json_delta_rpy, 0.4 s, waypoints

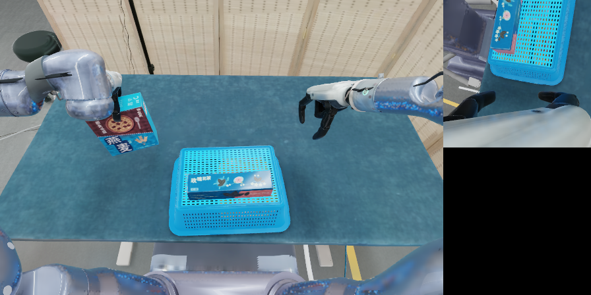R 381 -198 253, -28 34 -90, 95 25 -21, 57, tips -6 90 124, -17 137 142, -21 81 86, -34 82 69, -52 82 66. L 418 279 249, -10 0 -100, 95 30 -9, 51, tips -6 89 124, 8 132 145, 16 75 90, 28 82 72, 46 81 66. Camera -4 -2 704, 58 2 -82, 4 -100 0

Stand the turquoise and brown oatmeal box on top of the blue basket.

{"right": {"position": {"x": -4.8, "y": -114.5, "z": 12.6}, "rotation": {"roll": 7.0, "pitch": -19.4, "yaw": -6.1}, "grip": 0.64, "thumb": {"thumb_x": 0.2, "thumb_y": 0.8, "thumb_z": -0.9}, "index": {"index_x": -0.1, "index_y": -0.9, "index_z": 0.0}}, "left": {"position": {"x": -17.8, "y": -120.2, "z": 24.3}, "rotation": {"roll": 0.7, "pitch": 0.2, "yaw": -5.9}, "grip": 0.01, "thumb": {"thumb_x": 0.1, "thumb_y": -0.7, "thumb_z": 0.8}, "index": {"index_x": 0.0, "index_y": 0.1, "index_z": 0.0}}}
